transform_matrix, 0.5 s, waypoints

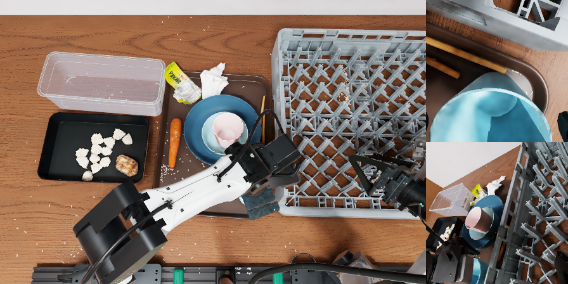R 225 -276 232, 73 57 -37, 23 -72 -66, 90. L 201 -73 84, 6 -19 -98, -96 -29 0, 95. Camera 16 29 913, 34 0 -94, 0 -100 0
right matrix: 0.641 0.231 0.732 0.225 -0.397 -0.716 0.574 -0.276 0.657 -0.658 -0.367 0.232; gripper: 0.090
left matrix: 0.286 -0.956 0.062 0.201 -0.937 -0.292 -0.189 -0.073 0.199 -0.004 -0.980 0.084; gripper: 0.095

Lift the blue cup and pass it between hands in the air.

right matrix: 0.638 0.236 0.733 0.225 -0.395 -0.717 0.575 -0.275 0.661 -0.656 -0.364 0.232
left matrix: 0.285 -0.958 0.031 0.198 -0.946 -0.286 -0.152 -0.067 0.155 0.014 -0.988 0.068; gripper: 0.034
